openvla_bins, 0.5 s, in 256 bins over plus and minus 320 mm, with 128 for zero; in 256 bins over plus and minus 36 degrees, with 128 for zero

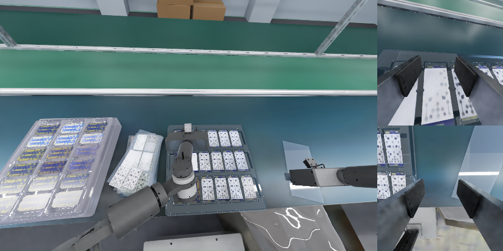R 380 181 518, -7 33 94, 100 -1 8, 48. L 7 22 675, 8 -31 95, 99 -4 -10, 49. Camera 620, 7 -56 -83

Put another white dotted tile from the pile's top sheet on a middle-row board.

128 128 128 128 128 128 144 126 125 125 128 127 128 144
